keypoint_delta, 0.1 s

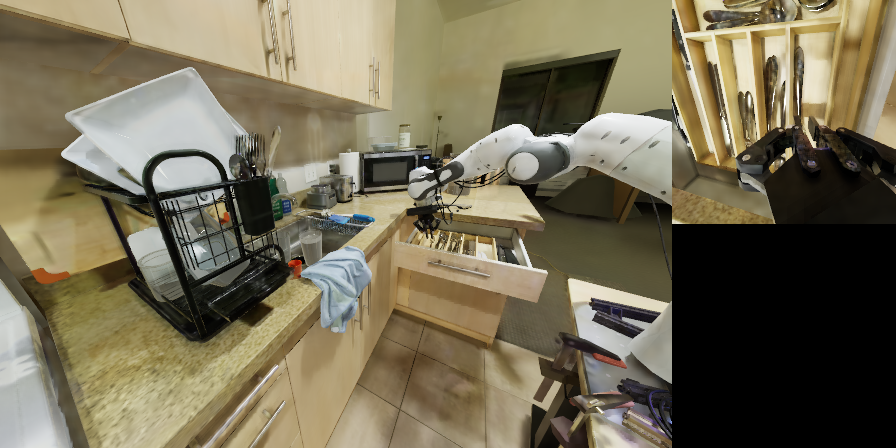R 454 471 977, 23 97 -13, -81 26 53, 18. Camera 382, -2 36 93, 100 5 0

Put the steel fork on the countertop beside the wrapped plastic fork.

R503510499494502501501500496
